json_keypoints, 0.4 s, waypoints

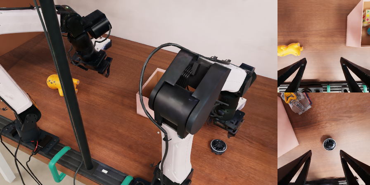R 273 -313 93, 20 -1 -98, -21 -98 -3, 69. L 260 140 173, 35 0 -94, 0 -100 0, 85. Camera -318 -332 717, 66 35 -66, 46 -89 0
{"right": {"points": [249.2, -311.7, 210.8, 281.8, -269.8, 94.4, 263.6, -356.6, 91.8]}, "left": {"points": [218.2, 139.6, 285.6, 260.6, 87.8, 173.2, 260.4, 192.3, 173.5]}}

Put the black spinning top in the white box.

{"right": {"points": [233.3, -316.6, 214.4, 272.9, -280.3, 98.0, 250.1, -367.1, 97.8]}, "left": {"points": [218.3, 139.7, 285.5, 260.5, 87.8, 173.0, 260.4, 192.3, 173.3]}}
